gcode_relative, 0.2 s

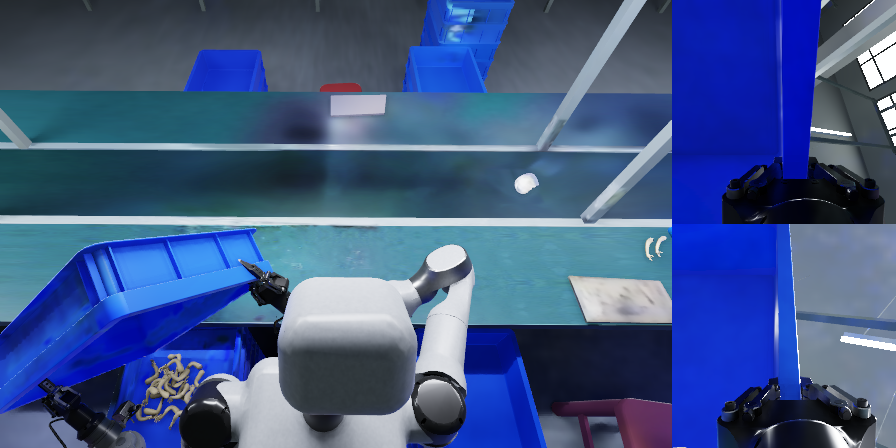R 281 190 461, 33 65 69, 16 -75 64, 16. L 87 700 250, 49 63 60, -17 75 -64, 16. Camera -95 -22 1165, 57 0 -82, 1 -100 0

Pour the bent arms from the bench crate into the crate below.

T1 G91 G1 X10.7 Y-2.3 Z-4.7 A-0.7 B2.8 C-0.7 S0.0
T2 G91 G1 X6.2 Y-2.6 Z-1.7 A-0.8 B2.6 C-0.5 S0.0
